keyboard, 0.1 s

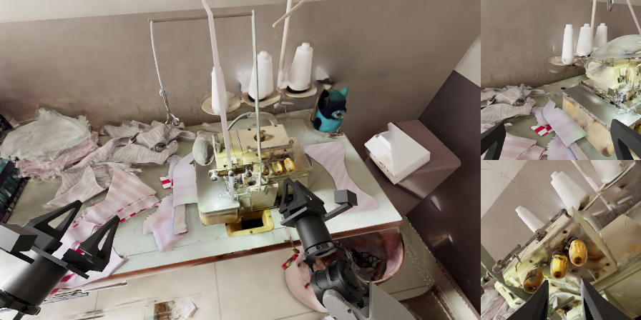R 116 443 306, -22 -4 97, 72 67 19, 28. L -268 393 207, 37 0 93, 93 -1 -37, 89. Base. Head -10 50. Camera 622, 0 76 65, 100 0 0

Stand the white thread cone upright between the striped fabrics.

R> d10 f2 s2 i1 q1 l2 x1 L> r3 w15 e1 x1
